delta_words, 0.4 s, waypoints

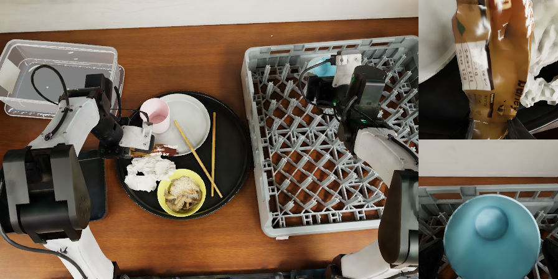R 289 750 462, -7 51 86, 100 1 8, 93. L -222 853 301, 18 98 -7, -7 -6 -100, 26. Camera 894, -1 93 36, 100 1 0

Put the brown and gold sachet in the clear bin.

R left 61 up 56 near 21 ccw 6 tipright 2 open 1 L left 14 up 83 away 27 tipaway 6 tipleft 1 close 4
